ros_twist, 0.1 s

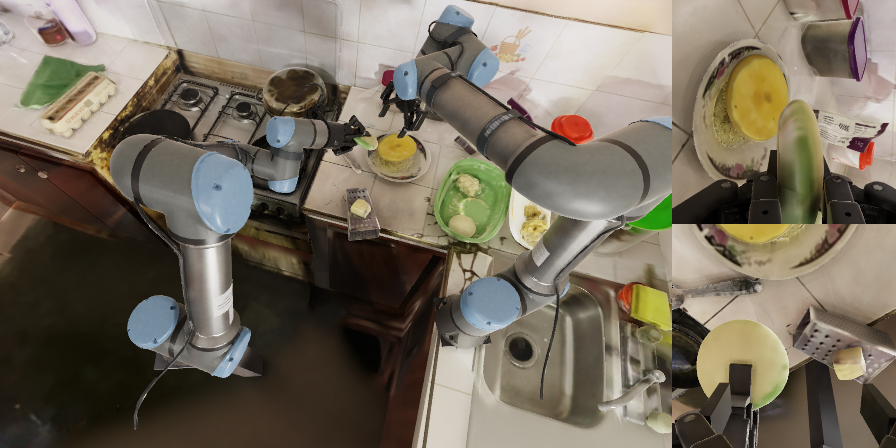R 505 -209 405, -20 39 -90, -87 -49 -2, 85. L 526 -141 341, 36 -77 -52, 23 -47 85, 24. Camera -186 -11 1160, 46 -3 -89, -6 -100 1

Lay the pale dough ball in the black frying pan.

right_twist: {linear: {x: -0.151, y: 0.006, z: -0.031}, angular: {x: -0.32, y: -0.29, z: 0.44}}
right_gripper: {position: 0.085}
left_twist: {linear: {x: 0.082, y: 0.238, z: -0.077}, angular: {x: 0.12, y: 0.07, z: 0.00}}
left_gripper: {position: 0.024}
